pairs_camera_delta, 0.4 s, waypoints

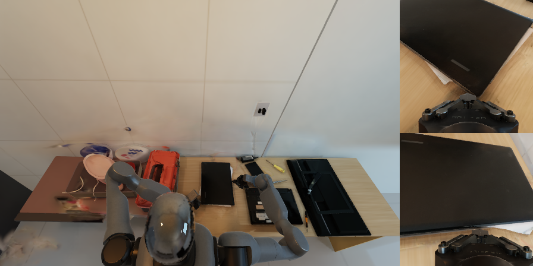R 242 363 1368, -49 22 84, 26 -89 39, 0. L 1 472 1260, 38 31 87, 58 66 -48, 0. Camera 1269, 3 -67 -74

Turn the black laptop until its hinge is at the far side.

R: position x=-24 y=-14 z=+4 rotation rx=+1.8 ry=-1.0 rz=-2.5 | L: position x=+16 y=+10 z=-13 rotation rx=-0.4 ry=+2.3 rz=+0.2
